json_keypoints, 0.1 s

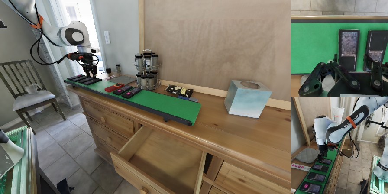R 505 257 79, -1 2 -100, -24 97 2, 67. Camera 250 -611 335, 59 66 -47, 73 -68 -4
{"arm": {"points": [505.8, 254.8, 199.1, 515.1, 214.8, 78.3, 494.4, 299.3, 80.0]}}

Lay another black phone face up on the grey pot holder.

{"arm": {"points": [501.9, 254.2, 197.2, 511.9, 212.1, 77.1, 492.3, 296.6, 77.3]}}
